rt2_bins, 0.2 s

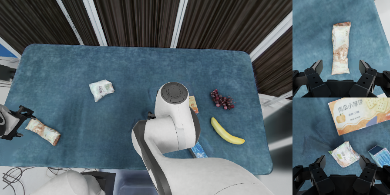R 322 -71 148, 0 0 -100, -4 -100 0, 70. L 245 528 136, 0 -1 -100, -93 37 0, 74. Camera 145 -21 868, 37 5 -93, 11 -99 -1

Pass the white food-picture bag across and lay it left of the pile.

0 128 128 102 128 127 135 46 128 128 128 128 128 128 32
